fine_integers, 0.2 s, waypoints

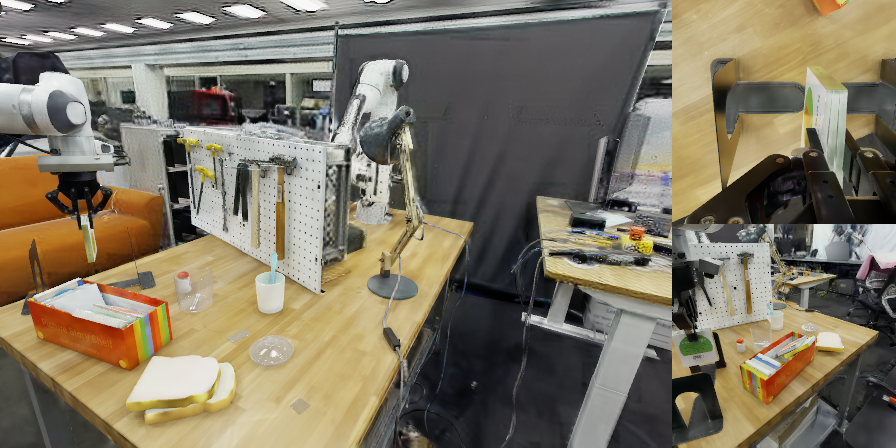R 545 462 197, -3 -1 -100, -89 45 3, 17. Camera 161 -475 481, 83 46 -31, 50 -87 4
54468,46213,19674,16379,-26449,-176,1740

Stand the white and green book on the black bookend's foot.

56052,47270,13155,16512,-26722,-27,0
